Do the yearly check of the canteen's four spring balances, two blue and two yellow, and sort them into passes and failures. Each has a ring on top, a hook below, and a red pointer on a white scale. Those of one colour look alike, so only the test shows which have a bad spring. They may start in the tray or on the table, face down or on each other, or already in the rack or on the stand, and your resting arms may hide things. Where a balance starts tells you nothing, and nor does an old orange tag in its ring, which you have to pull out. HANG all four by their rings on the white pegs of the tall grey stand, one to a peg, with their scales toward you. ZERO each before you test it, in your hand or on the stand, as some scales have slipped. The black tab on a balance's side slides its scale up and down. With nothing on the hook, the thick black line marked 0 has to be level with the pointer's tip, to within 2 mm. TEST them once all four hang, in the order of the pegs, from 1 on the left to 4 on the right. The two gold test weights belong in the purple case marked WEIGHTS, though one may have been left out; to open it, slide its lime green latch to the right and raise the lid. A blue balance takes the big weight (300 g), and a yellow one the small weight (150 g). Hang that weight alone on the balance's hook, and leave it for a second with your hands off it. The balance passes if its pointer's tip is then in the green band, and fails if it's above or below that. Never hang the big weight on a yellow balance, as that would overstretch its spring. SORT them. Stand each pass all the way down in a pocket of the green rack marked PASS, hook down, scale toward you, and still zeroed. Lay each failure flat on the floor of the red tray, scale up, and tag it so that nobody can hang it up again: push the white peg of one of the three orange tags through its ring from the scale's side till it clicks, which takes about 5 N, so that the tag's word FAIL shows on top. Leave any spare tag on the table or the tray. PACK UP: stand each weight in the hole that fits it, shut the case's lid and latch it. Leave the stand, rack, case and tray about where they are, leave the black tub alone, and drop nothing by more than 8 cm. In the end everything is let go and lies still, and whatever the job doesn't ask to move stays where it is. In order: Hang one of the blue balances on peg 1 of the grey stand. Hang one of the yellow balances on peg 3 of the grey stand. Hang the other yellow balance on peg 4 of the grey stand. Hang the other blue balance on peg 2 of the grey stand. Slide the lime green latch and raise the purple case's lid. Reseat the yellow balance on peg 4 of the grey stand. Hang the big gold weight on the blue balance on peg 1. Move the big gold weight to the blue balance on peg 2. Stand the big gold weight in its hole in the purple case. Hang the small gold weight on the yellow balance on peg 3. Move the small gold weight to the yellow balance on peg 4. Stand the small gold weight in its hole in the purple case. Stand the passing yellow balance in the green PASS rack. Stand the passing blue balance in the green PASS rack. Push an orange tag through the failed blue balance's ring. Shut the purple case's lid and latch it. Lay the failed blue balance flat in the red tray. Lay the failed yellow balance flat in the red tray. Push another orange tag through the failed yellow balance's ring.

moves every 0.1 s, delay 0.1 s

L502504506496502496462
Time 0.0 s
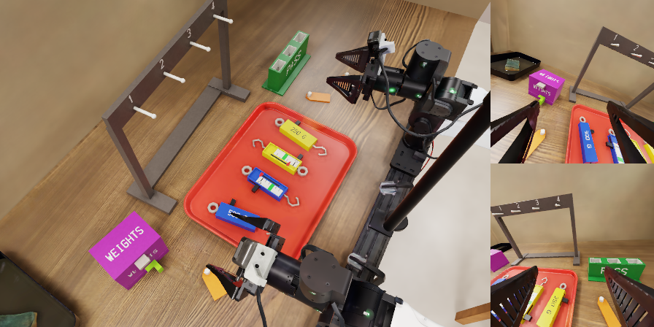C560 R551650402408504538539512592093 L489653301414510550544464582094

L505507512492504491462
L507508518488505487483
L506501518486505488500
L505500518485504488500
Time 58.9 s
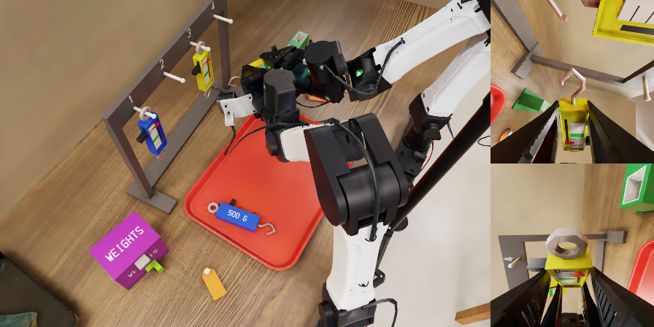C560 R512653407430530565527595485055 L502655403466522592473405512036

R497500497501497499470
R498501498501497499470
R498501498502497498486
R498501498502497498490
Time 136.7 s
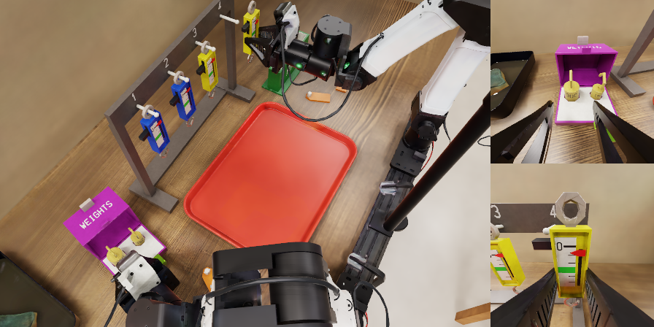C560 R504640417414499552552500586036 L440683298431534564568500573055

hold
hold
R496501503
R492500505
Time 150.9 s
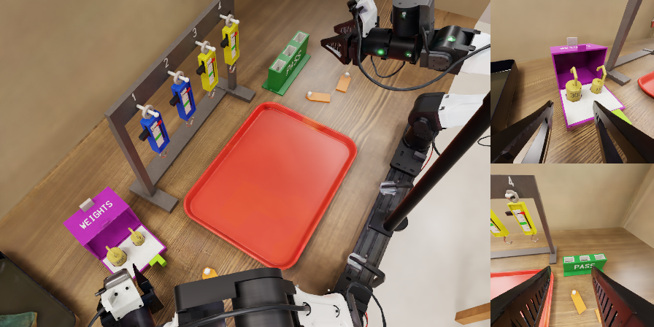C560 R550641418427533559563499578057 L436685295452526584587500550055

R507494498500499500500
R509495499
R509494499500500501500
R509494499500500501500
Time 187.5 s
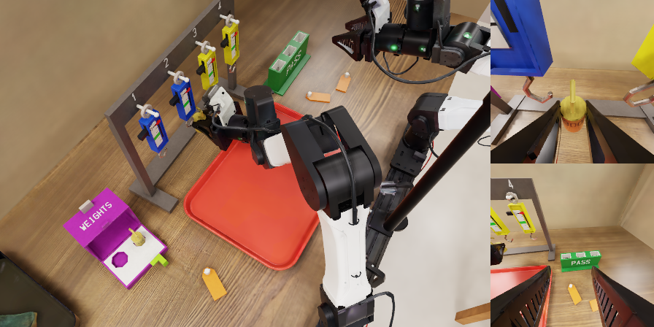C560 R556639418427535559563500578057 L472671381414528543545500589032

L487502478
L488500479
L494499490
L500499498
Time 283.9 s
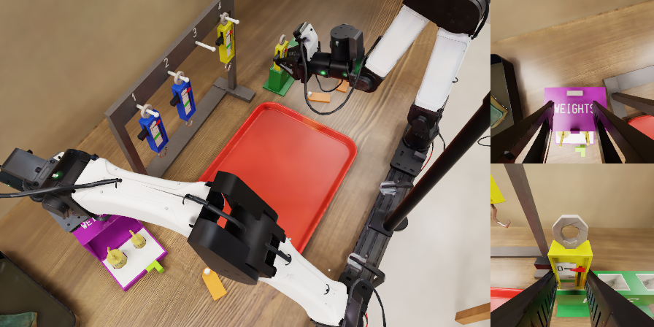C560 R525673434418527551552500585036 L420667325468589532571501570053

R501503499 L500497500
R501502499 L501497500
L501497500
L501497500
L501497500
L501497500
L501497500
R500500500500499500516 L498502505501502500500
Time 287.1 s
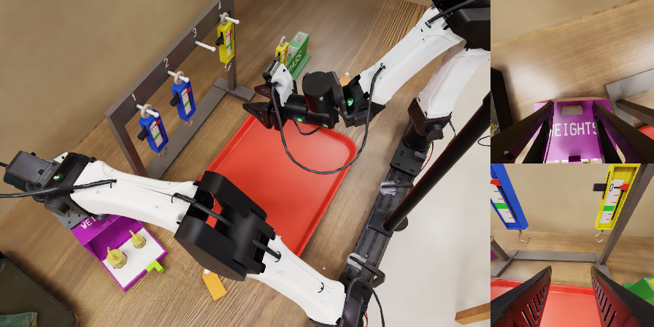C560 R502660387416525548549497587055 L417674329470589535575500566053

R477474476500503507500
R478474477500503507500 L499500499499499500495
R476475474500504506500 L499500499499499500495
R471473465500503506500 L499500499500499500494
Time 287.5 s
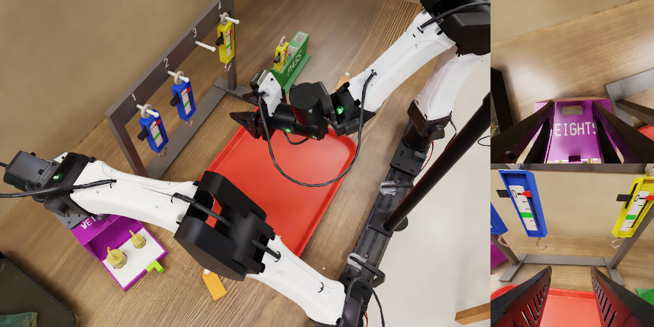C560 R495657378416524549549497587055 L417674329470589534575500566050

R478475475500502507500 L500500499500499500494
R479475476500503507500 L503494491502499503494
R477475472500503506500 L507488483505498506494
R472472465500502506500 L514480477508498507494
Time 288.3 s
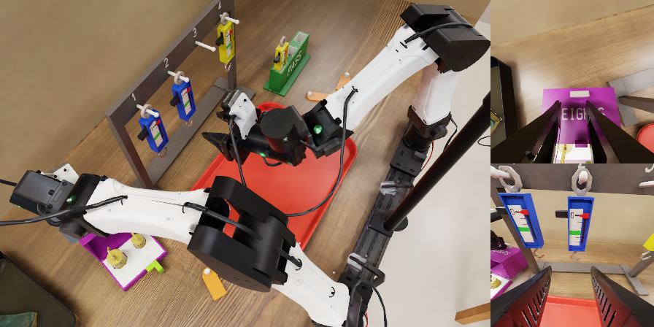C560 R481651362416521550550496587055 L419672323462583540573500569033

R481476472499502507500 L517478486508501507494
R481476474499502506500 L517480486509501508494
R478475472500502506500 L520483484510502510494
R475473467499502506500 L525485481510502509494
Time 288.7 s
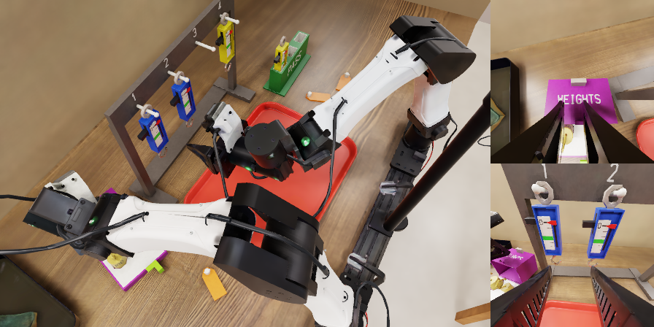C560 R474648353415519550550497586055 L423669319454575547573501569025

R477479480500501505500 L528485477512502511494
R479483496499501505500 L531487476514502514494
R486486501499501505500 L536494474516502514494
R489485502499501504500 L537500474516503513500
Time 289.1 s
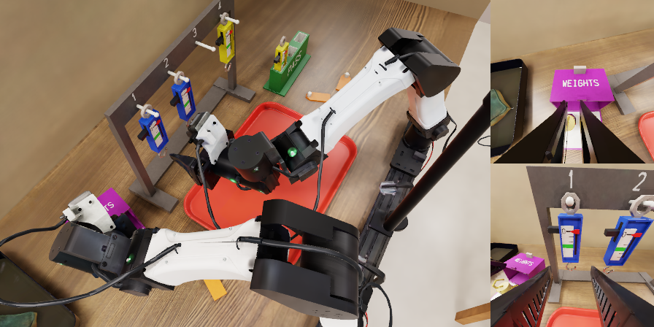C560 R468646347415518550550497586055 L429667310443561555572503570016

R492484498500500504500 L537511478516504509500
R493482496499500504500 L536519481515504507500
R494484496500500504500 L530516489512504503500
R494484496500500504500 L528517491512504503500
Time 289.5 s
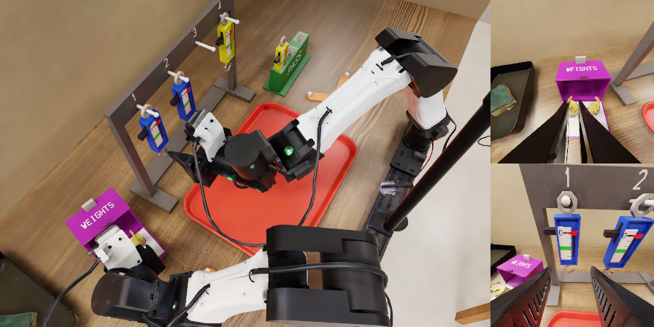C560 R467646348416517551551498586055 L437670301436543563572504570014

R496488497 L527519490513503505500
R498493498 L529526488514502503500
R499497499 L530529489514503501500
L526524493512503499500
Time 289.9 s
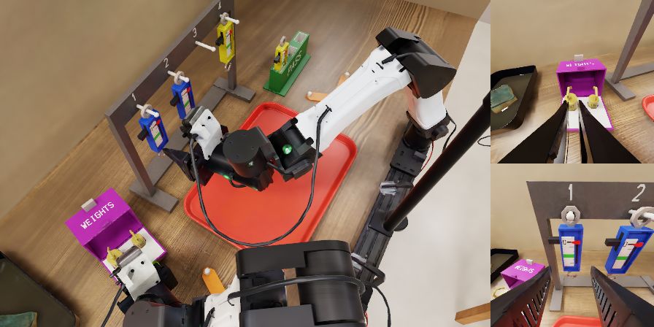C560 R465643348415515550551499586055 L442674297432526568572507569014

L523521495511503498500
L514510503507504498500
L508504508505504497500
L505497508503503499500
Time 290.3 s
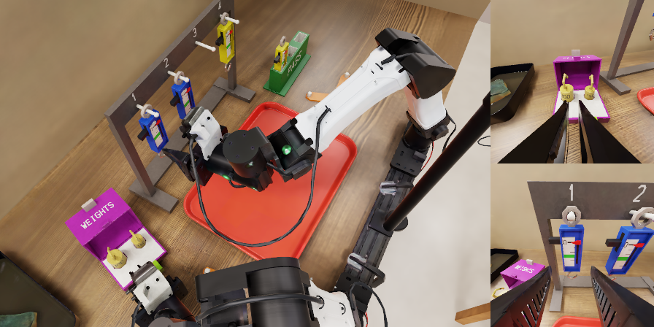C560 R465643348415515550551499586055 L445680295433519571573503568014

L504497504
L504498504
L504498503
L504498503
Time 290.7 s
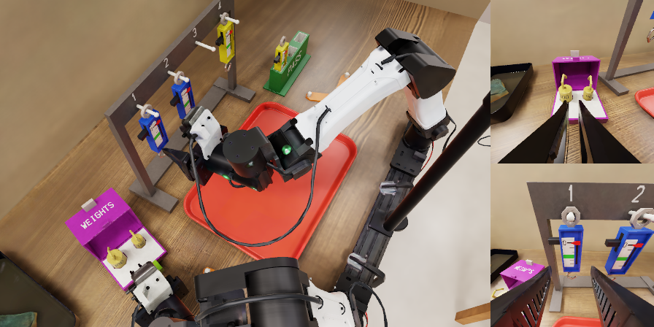C560 R465642348415515551551499586055 L445680295433518572573501568014

L504498503
L503498503
L503499502
L503500501
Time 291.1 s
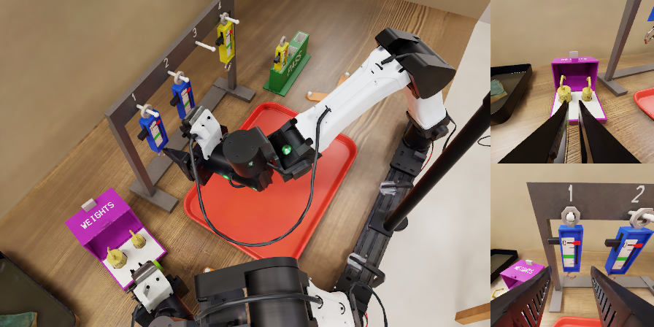C560 R465642348415515551551499586055 L446679296434518573574501567014

L503500500
L502500500
hold
hold
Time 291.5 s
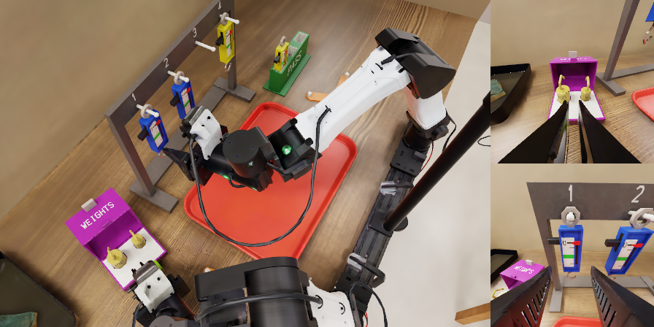C560 R465642348415515551551499586055 L446679296434518573574501567014

hold
L500499500500500500535
L500499500500500500535
L500499500500500500517
hold
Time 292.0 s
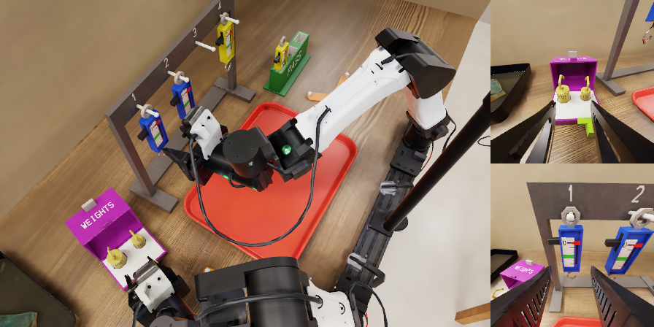C560 R465642348415515551551499586055 L446679296434518573574500567048

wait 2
L508498492
L516496484499500499500
L521505479495500496517
L520510478491500496517
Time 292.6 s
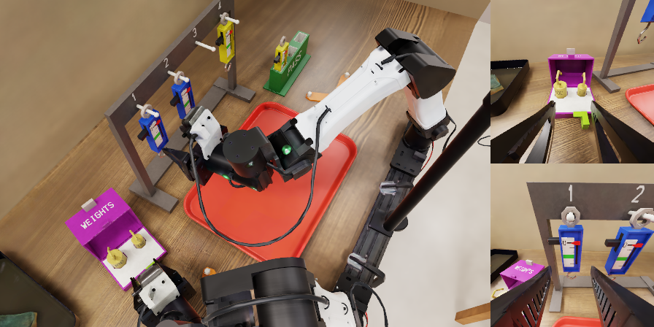C560 R465642348415515551551499586055 L451681293435522573574494567058

L513509485490501500508
L509509489489502502500
L507511490489501500500
L505511489489500500500
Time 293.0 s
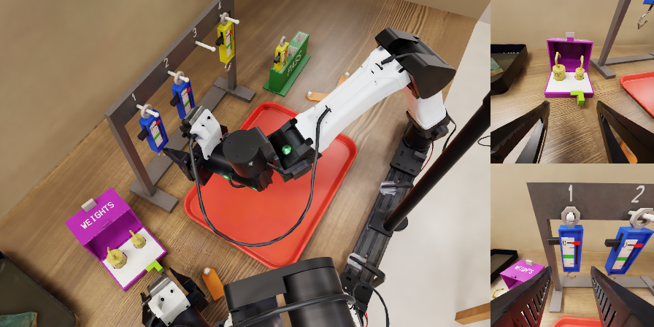C560 R465642348415515551551499586055 L456685290438532572574493567065

L501509489489500501500
L499507489490499502500
L494505492491499503500
L490503494493498504500
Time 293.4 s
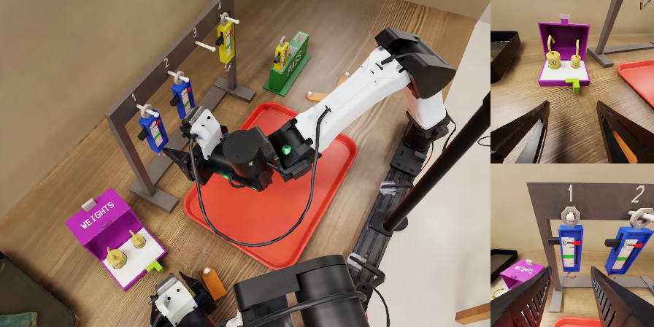C560 R465642348415515551551499586055 L460689289441540571575494566065

L490504497494498503500
L489505499495498502500
L491507502496499501500
L492507500497499500500
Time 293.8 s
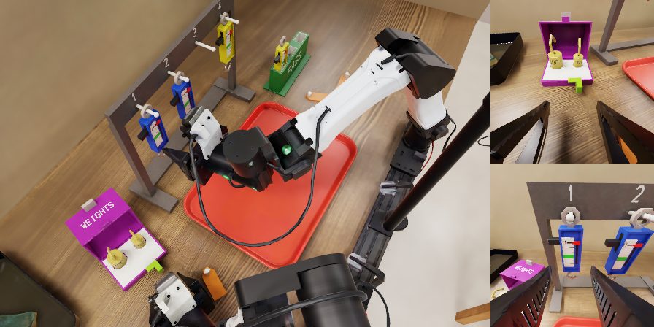C560 R465642348415515551551499586055 L459689289440541569575499566065

L493507498
L493505497
L493504497
L493504497
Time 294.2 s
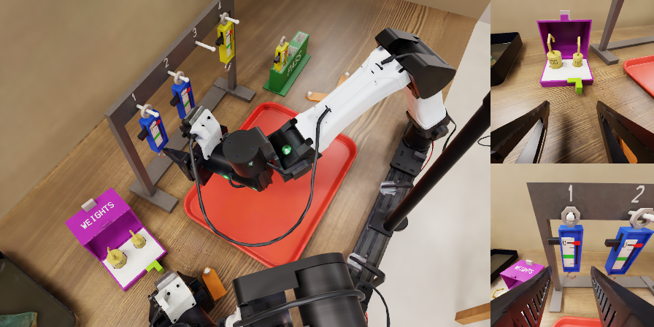C560 R465642348415515551551499586055 L458690290440542568575499567065

L494503497
L497502499
L498501499
hold
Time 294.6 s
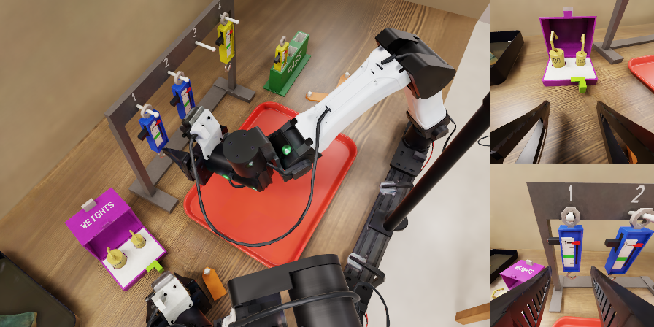C560 R465642348415515551551499586055 L457691289439543567574500567065

hold
hold
hold
R491499504500499500500 L494503506500498501500
R482498508501498500500 L488507511500497501500
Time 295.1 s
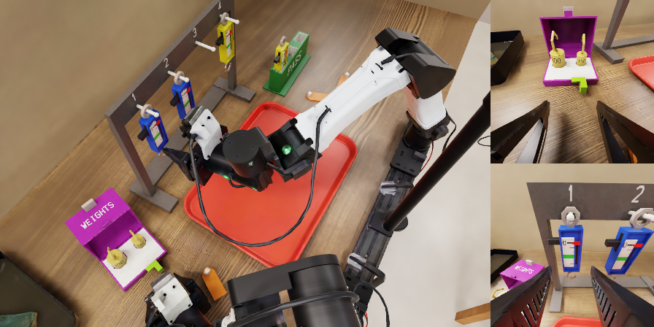C560 R465642348415515551551500586055 L456690290438542567574502567065

R475501512 L486511514501496499500
R473507516502498498500 L485512513501495497500
R477509513502497497500 L487509509501495497500
R482508509502497497500 L489507506501496497500
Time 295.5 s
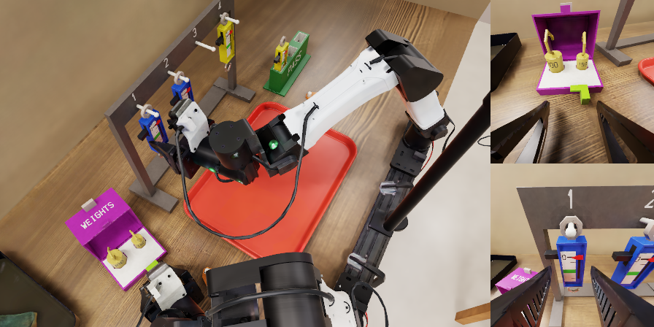C560 R457641352415513551551501586055 L451694295438542566573503568065

R489505504502497498500 L493504502501497498500
R494504502502498498500 L496501500
R496505502502498498500 L498499500
R496504502
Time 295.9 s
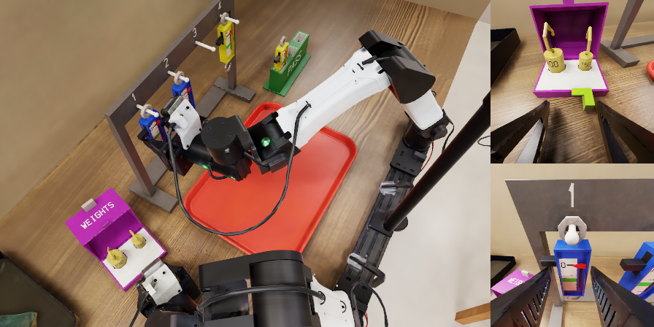C560 R456641352414513550550501586055 L450695296437543565572501569065

R497505502
R497505502
R497504502
R498502502
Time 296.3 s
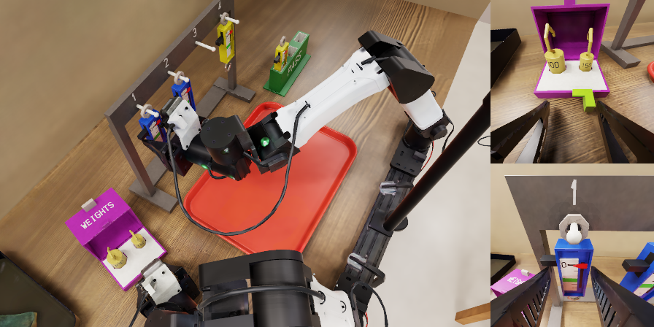C560 R455642353414514549549499587055 L450695296437543565572501570065

L500500500500499500460
L500500500500500500460
L501500499500500500466
L500500497500499500484
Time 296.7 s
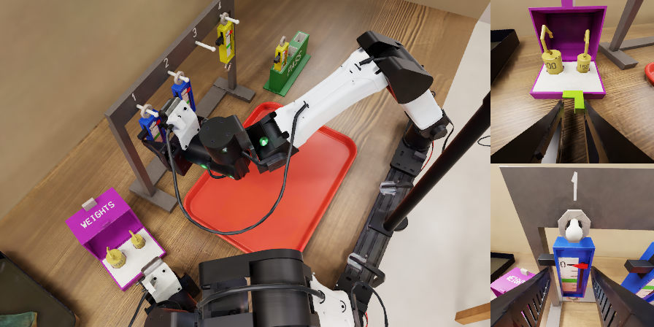C560 R455643353414514549549498587055 L450695297438542566573500568018

L499500497499499500493
L499501496
L499501496
L499501496
R501500500499500500470 L499501497499498500528
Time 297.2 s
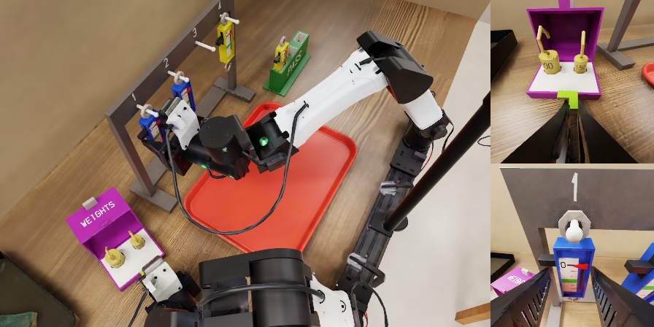C560 R455643353414514549549498587055 L450695298438542567573500568012

R501500500499500500470 L499501497499498500528
R500500500499500500486 L501500499500500500514
R501500500500500500489 L502498502
R501499500500500500489 L502498503
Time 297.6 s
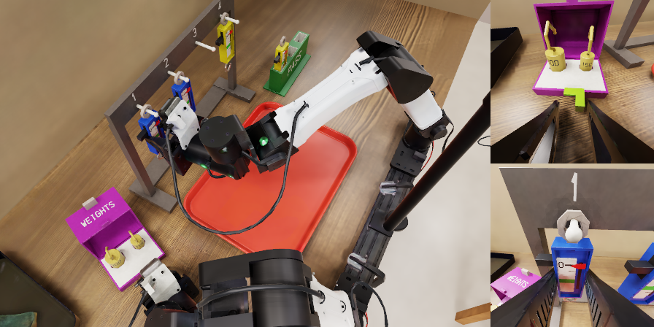C560 R455643353414514548549498587037 L449695296436543563570502571039

R501500500500500500489 L503498504
R510495491 L507494499
R519489483500498501490 L512490495
R528490481 L513487492
R535491478 L512485493501502502500
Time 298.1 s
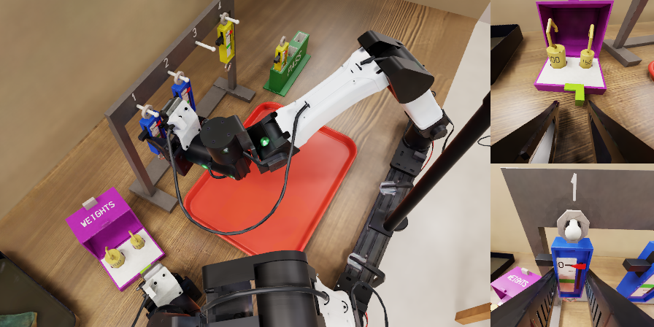C560 R457643352414514548549498587037 L451694293436544563570500571039

R542491481499499501490 L509489497501503502500
R548493484 L507493501500503502500
R537490490 L505496503500503501500
R531483511497503503490 L505497503
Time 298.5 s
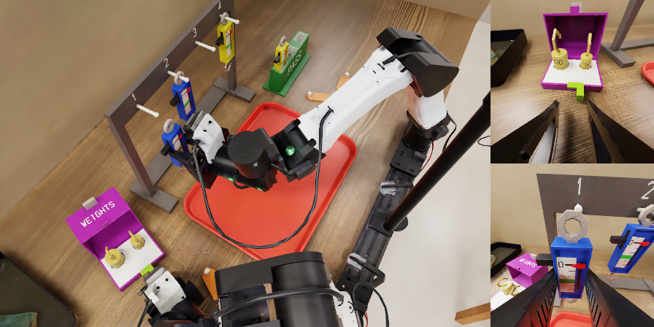C560 R467644345412516546545495589037 L452692292436543563570500571039

R531481527497503502490 L504497503
R534481538497503502490 L503496503
R524482530497503503490 L503497502
R521484528498501502490 L502499501
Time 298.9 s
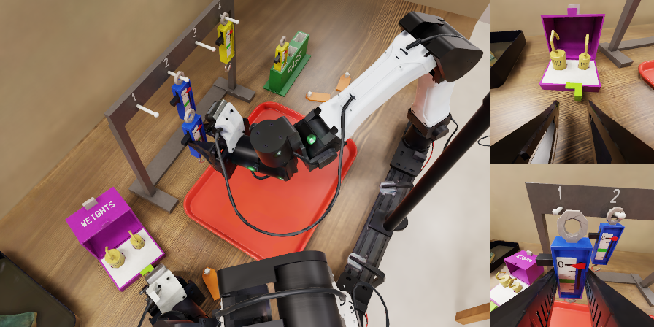C560 R476641351413517547547496588037 L453692292436543564571501570039

R523487529 L501500501
R527487536498500500490
R520485528
R520484526
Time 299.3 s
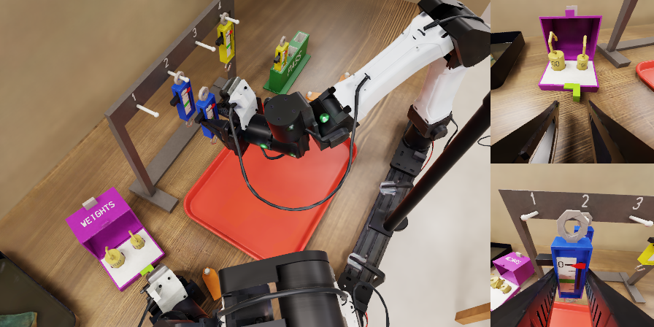C560 R482639362414518548549497587037 L453691292437543565572501570039

R523489528
R527490535
R520490526
R520490524500498499490
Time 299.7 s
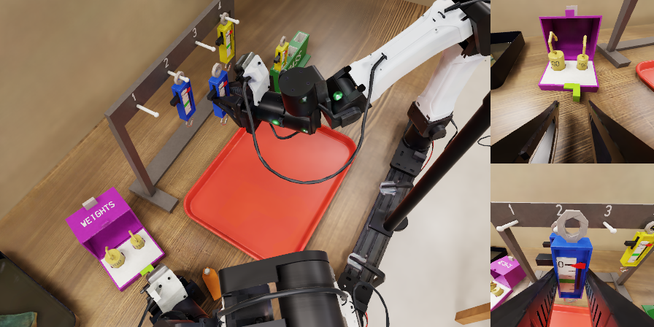C560 R488635372415518549550500587037 L453691292437543565572501570039

R522493527501498497490
R526491534
R519490524
R520492522
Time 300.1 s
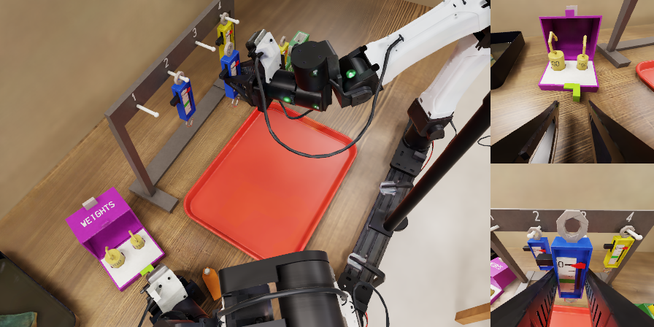C560 R494631382415519549550500586037 L453691292437543565572501570039

R522496525501497498490
R526495533502498498490
R519493523
R519495520502497499490
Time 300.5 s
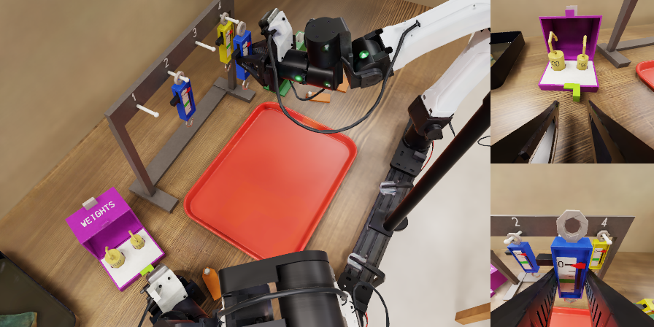C560 R500629392416519550551500586037 L453691292437543565572501570039

R522500523501497497490
R527498530501498497490
R520496520501497500490
R520497518502496500490
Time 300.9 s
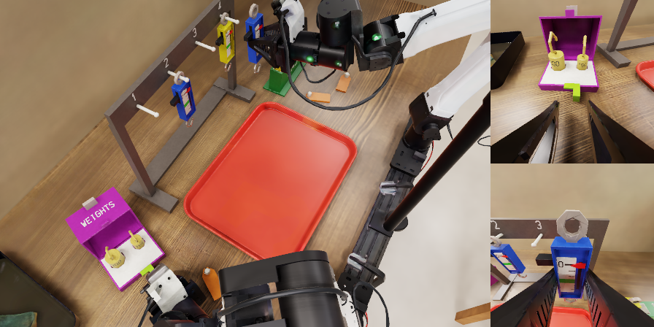C560 R507626403417520552553500585037 L453691292437543565572501570039

R522502522502496498490
R526501528502497498490
R520500518502497499490
R519502515502496498490
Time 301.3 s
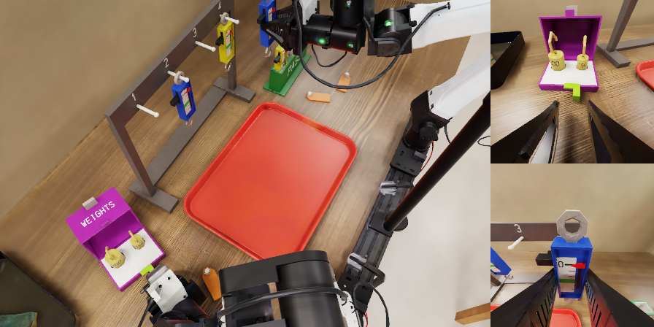C560 R513625412417520552553500585037 L453691292437543565572501570039

R521506519501496497490
R526506526501497498490
R520504516501496499490
R519507514501495498490
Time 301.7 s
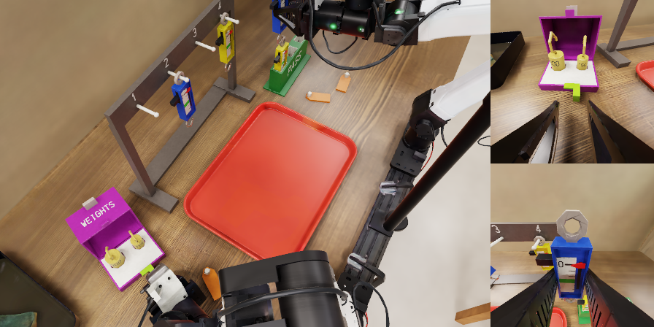C560 R521624424419521554555499583037 L453691292437543565572501570039

R520511517501495498490
R524513524501497498490
R517510514501496498490
R515510513502494499490
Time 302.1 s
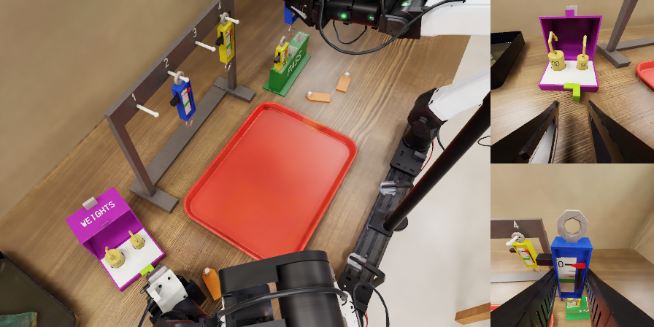C560 R528627432420523555556499583037 L453691292437543565572501570039

R517513516502494499490
R521519523501496499490
R513518513500495498490
R510524512499494497490
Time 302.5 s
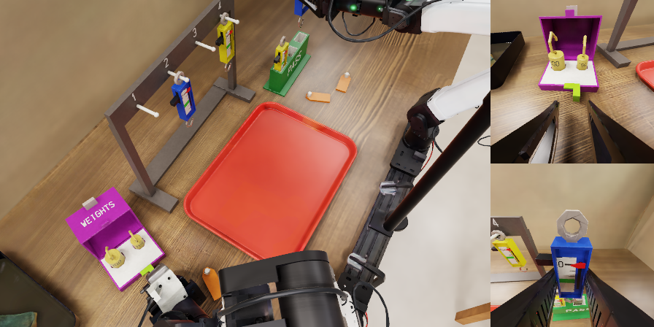C560 R535629442420522556557499582037 L453691292437543565572501570039

R511526515500494498490
R515532521500496498490
R511528511499495498490
R508528507499495498490
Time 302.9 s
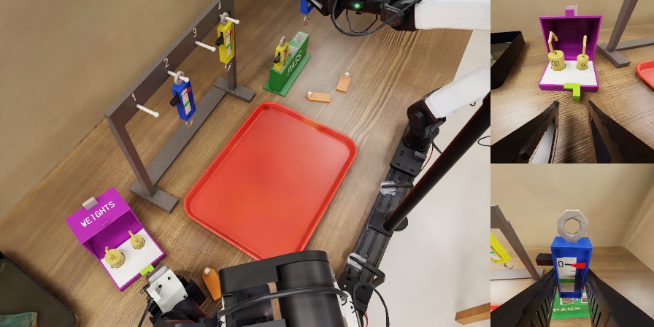C560 R540635450420523555557499582037 L453691292437543565572501570039

R507525507500495499490
R508528508499496498490
R507528506498496498490
R506523503499496498490
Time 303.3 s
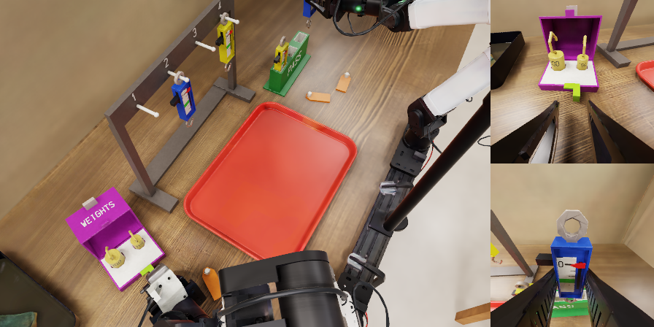C560 R543641456419523554555500583037 L453691292437543565572501570039

R504517499500496499490
R503516497500497499490
R502516497500497499490
R503517497499497498490
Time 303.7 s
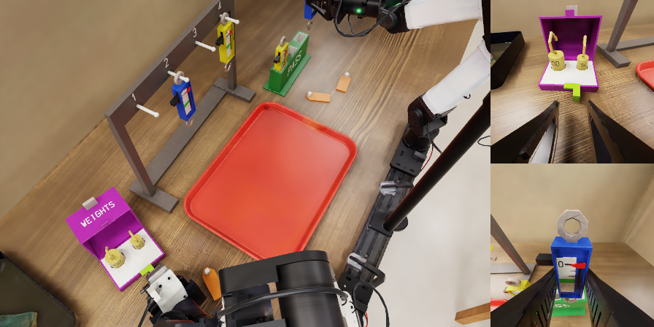C560 R544644458418523553554500584037 L453691292437543565572501570039

R504517498499498498490
R504516498
R504516498
R503515496
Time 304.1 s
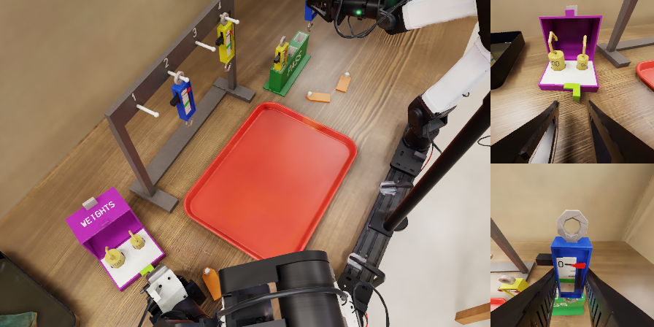C560 R545646459418523553554500584037 L453691292437543565572501570039

R502512495
R501509494
R501509494
R501509494
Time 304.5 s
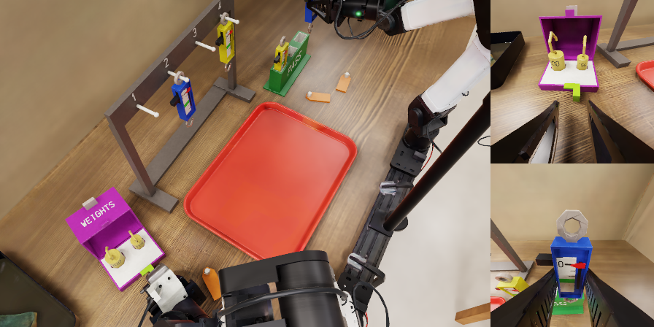C560 R545648459418524552554500584036 L453691292437543565572501570039

R502509494
R501507495
R501503497
hold
